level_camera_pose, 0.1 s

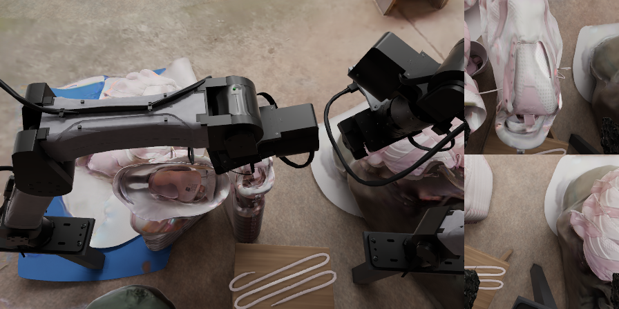R 249 519 316, 2 94 34, 91 -16 39, 93. L 33 560 311, 9 88 47, 94 -24 26, 93. Camera 1085, 0 89 46, 100 0 0
R562630329502594534591484539093 L508640328509588547594476526093

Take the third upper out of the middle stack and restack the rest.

R562630329502594534591484539094 L509645330505589544594481527094
